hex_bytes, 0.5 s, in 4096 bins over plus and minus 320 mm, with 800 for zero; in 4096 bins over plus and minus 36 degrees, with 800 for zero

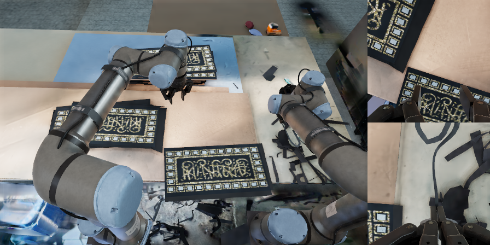R 531 907 583, 0 100 -1, 99 0 15, 3. L -11 740 579, 0 100 -1, 92 0 39, 50. Camera 1055, 2 85 53, 100 -3 0

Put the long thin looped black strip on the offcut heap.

7E283C7EB8087FE835FF28008008008008008006DA
